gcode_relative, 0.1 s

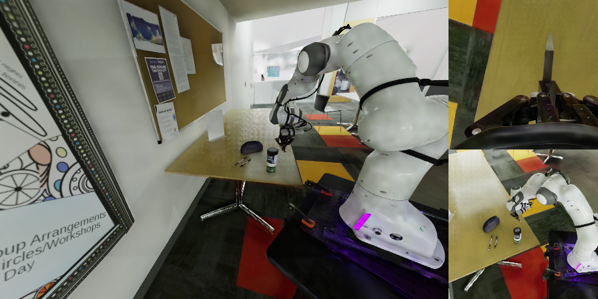R 487 -411 73, 0 -1 -100, 68 73 -1, 9. Camera 58 556 590, 66 -60 -45, -69 -72 -7

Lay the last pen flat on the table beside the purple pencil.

G91 G1 X4.1 Y8.1 Z-0.1 A0.2 B0.2 C3.6 S0.4
